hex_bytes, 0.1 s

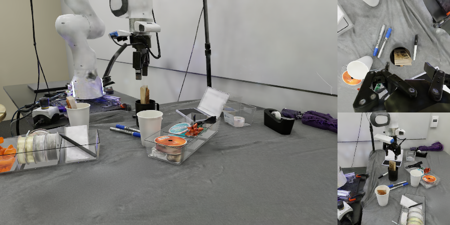R -105 153 981, -2 100 2, 17 -1 99, 84. Camera 353, 0 29 96, 100 0 0

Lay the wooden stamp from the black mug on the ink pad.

800800800800800800018
